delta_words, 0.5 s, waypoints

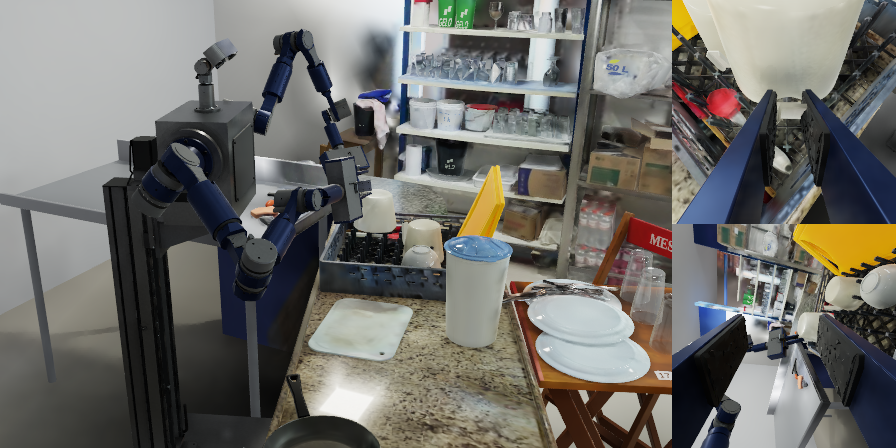R 72 533 1772, 40 14 90, 15 96 -22, 49. L 76 729 2267, 36 77 -52, -82 0 -57, 16. Camera 918, 0 34 94, 100 0 0

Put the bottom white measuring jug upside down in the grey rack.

R open 1 L right 3 down 26 near 5 cw 1 tipright 1 close 16
